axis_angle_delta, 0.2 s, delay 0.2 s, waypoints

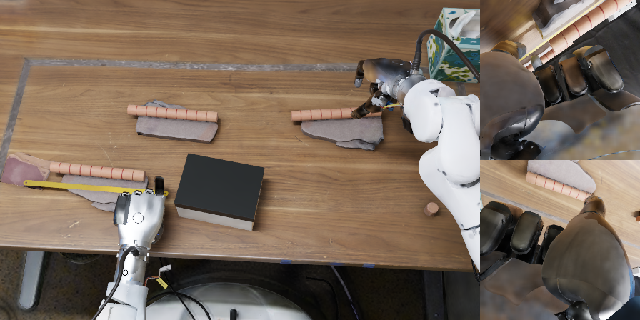R 591 -255 192, 3 20 -98, -99 15 0, 57, tips -26 -133 242, -24 -201 243, -3 -143 149, 20 -139 146, 38 -145 136. L 449 140 27, 73 -1 -69, 68 16 72, 13, tips -18 149 237, -18 169 235, -4 148 149, 15 150 144, 34 154 132. Camera -6 -53 1114, 44 2 -90, 5 -100 0

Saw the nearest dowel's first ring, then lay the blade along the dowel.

right position: 0.0 0.0 0.0; rotation: 0.20 0.53 0.82 0.8; gripper: 6.0; thumb: 0.0 0.0 0.0; index: 0.0 0.0 0.0
left position: -1.8 -0.3 0.1; rotation: 0.62 0.73 -0.29 0.7; gripper: 1.6; thumb: 0.0 0.0 0.0; index: 0.0 0.0 0.0; middle: 0.0 0.0 0.0
